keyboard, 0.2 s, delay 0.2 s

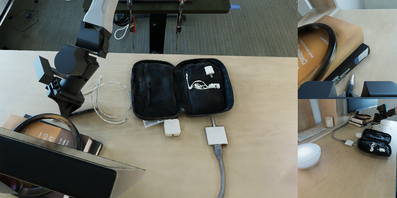R -262 550 229, -65 50 -57, -50 28 82, 9. Camera 565, 0 89 46, 100 0 0

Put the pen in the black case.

> r6 w11 i2 q5 x9
